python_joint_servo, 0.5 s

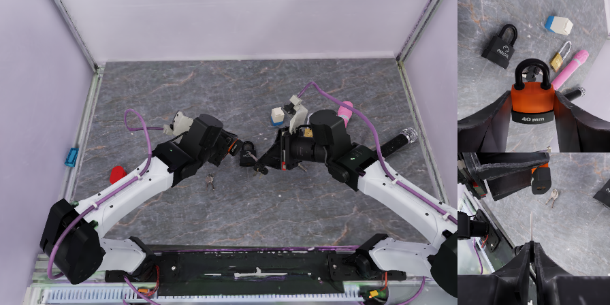R joints 35 69 50 -11 -28 28, 235 -28 208, 37 82 -44, 54 -57 -62, 5. L joints -41 76 57 -25 -16 -86, 299 63 178, 70 -25 -67, 50 -51 70, 42. Camera -160 37 979, 47 3 -88, 0 -100 -3
right.servo_j([0.602, 1.210, 0.881, -0.196, -0.482, 0.496])
right.gripper.move(0.005)
left.servo_j([-0.712, 1.330, 0.998, -0.436, -0.283, -1.506])
left.gripper.move(0.042)

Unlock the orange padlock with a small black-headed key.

right.gripper.move(0.000)
left.servo_j([-0.718, 1.279, 0.978, -0.374, -0.269, -1.525])
left.gripper.move(0.030)
